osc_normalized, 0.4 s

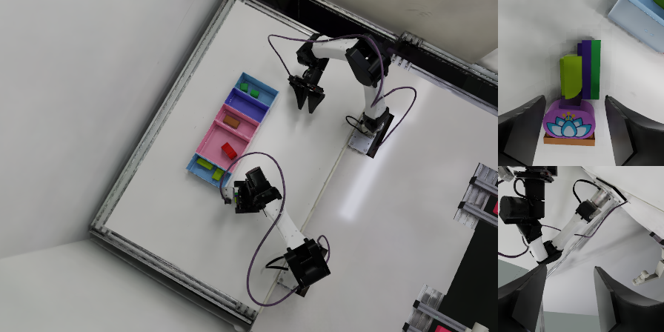R 266 -213 146, -6 94 -33, -75 -26 -61, 53. L 300 185 58, 47 33 -82, 53 -84 -3, 65. Camera 276 203 1336, 6 -10 -99, -88 -48 0

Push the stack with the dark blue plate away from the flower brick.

[0.000, 0.000, 0.000, 0.000, 0.000, 0.000, -0.17, 0.050, 0.023, -0.094, 0.010, 0.003, 0.015, -0.48]
